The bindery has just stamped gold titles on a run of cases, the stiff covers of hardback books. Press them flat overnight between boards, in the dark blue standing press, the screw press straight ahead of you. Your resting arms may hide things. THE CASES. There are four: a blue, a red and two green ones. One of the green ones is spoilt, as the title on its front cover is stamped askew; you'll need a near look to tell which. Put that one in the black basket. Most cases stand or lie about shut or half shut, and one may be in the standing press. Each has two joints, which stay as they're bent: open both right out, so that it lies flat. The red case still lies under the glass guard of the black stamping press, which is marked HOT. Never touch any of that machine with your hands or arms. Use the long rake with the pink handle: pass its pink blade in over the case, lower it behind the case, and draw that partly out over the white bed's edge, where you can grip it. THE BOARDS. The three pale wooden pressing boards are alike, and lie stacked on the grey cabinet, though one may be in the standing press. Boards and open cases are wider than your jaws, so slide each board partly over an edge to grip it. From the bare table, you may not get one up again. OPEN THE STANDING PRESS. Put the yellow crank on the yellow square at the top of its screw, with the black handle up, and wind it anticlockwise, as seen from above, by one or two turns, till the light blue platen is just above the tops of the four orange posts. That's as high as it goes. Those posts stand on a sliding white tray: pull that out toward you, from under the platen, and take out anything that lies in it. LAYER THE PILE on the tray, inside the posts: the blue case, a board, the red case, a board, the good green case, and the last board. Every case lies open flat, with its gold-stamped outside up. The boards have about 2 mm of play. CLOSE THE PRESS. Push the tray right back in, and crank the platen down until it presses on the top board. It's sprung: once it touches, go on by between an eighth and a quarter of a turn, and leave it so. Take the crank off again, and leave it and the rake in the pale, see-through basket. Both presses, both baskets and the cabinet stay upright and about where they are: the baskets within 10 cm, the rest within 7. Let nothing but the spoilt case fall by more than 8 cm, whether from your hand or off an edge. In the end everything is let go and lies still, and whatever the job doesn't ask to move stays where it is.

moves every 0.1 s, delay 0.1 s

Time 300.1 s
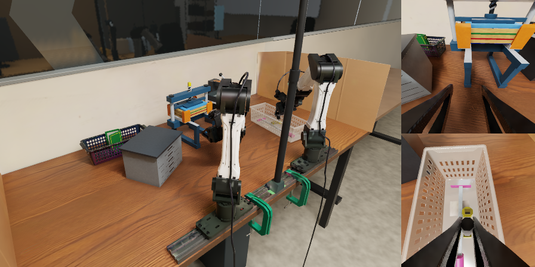C528 R606643573471576558590501544018 L506632503434534567572500570050

hold
R499501497498500500523
R497503494496499501523
R498487490495499501518
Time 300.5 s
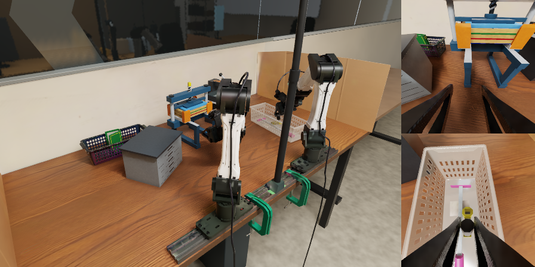C528 R606643573471577557590501544030 L506632503434534567572500570050

R500469488496499501500
R502446496
R504427508510500500500
R504426508511500500500
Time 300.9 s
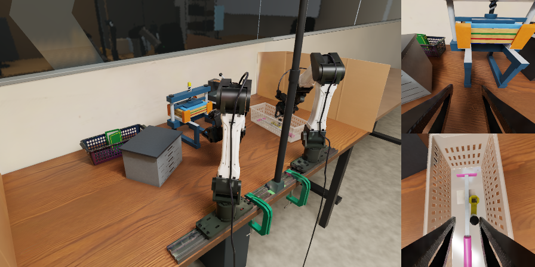C528 R607639566470583548590507544040 L506632503434534567572500570050

R505431505509500499500
R505431505509500499500
R506429507511500499500
R504445507510500499500
